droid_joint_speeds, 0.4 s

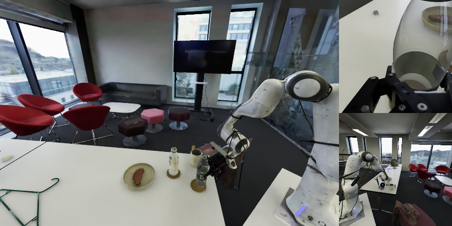R joints 13 17 4 -146 115 125 16, 432 287 116, 27 86 -44, 96 -29 1, 57. Camera 52 820 747, 74 -56 -37, -60 -80 1

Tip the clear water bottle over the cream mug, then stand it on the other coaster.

[0.01, 0.00, -0.01, 0.00, 0.00, 0.00, 0.00, 0.81]
